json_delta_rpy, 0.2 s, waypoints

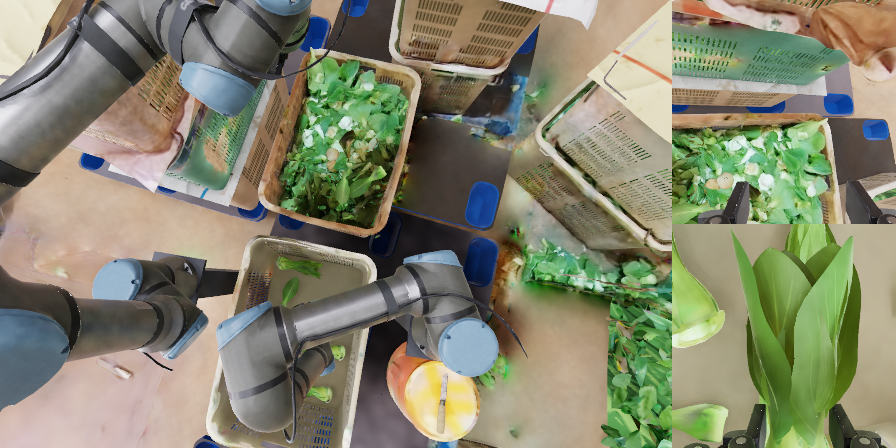R -160 96 291, -30 6 -95, -95 1 30, 44. L 522 71 1025, 45 29 -84, 89 -19 41, 65. Camera 99 -133 1533, 17 8 -98, 16 -99 -6

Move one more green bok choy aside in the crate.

{"right": {"position": {"x": -43.5, "y": -18.1, "z": 12.9}, "rotation": {"roll": -1.6, "pitch": 4.5, "yaw": 1.0}, "grip": 0.06}, "left": {"position": {"x": 0.1, "y": -0.1, "z": 0.3}, "rotation": {"roll": -0.1, "pitch": 0.5, "yaw": 0.0}, "grip": 0.75}}
